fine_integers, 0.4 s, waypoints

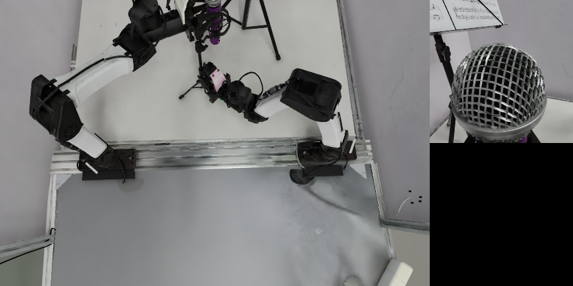R 276 44 112, 69 71 -18, -72 70 0, 16. L 340 2 373, 37 -93 -3, -93 -37 -6, 40. Camera -167 13 990, 22 0 -98, -4 -100 0
27633,4380,11216,-6921,16448,5824,1614,33985,209,37276,14939,-10785,15049,4038

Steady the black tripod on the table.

27703,4292,11133,-6950,16549,5729,0,34037,138,37144,14996,-10689,15042,6844
